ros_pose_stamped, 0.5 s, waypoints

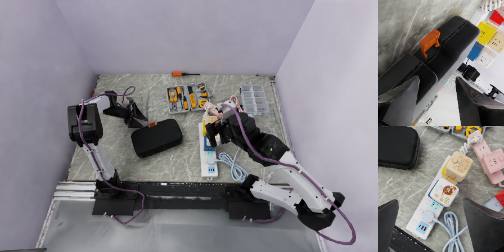R 190 -140 287, 71 48 -52, 56 -83 0, 88. L 342 213 75, 12 -80 -59, 35 -52 78, 49. Camera -192 -40 976, 50 1 -87, 2 -100 0
right_pose: {position: {x: 0.1901, y: -0.1402, z: 0.2867}, orientation: {x: -0.832, y: -0.254, z: -0.470, w: 0.146}}
right_gripper: {position: 0.0876}
left_pose: {position: {x: 0.3422, y: 0.2132, z: 0.0750}, orientation: {x: 0.871, y: 0.184, z: -0.028, w: 0.454}}
left_gripper: {position: 0.0488}

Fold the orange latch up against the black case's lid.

right_pose: {position: {x: 0.1830, y: -0.1747, z: 0.2631}, orientation: {x: -0.865, y: -0.215, z: -0.441, w: 0.107}}
right_gripper: {position: 0.0883}
left_pose: {position: {x: 0.3500, y: 0.2174, z: 0.0757}, orientation: {x: 0.873, y: 0.120, z: 0.028, w: 0.472}}
left_gripper: {position: 0.0499}
